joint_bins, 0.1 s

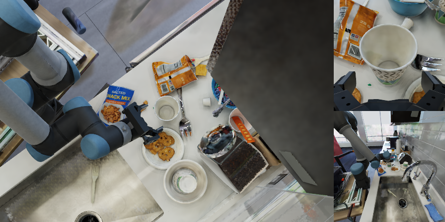R joints -192 -92 150 -151 -45 -86, 357 237 284, 19 68 -71, 97 -26 0, 85. Camera 516 120 1660, -10 12 -99, 77 64 0

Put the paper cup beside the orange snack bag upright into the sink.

130 132 128 122 128 131 255
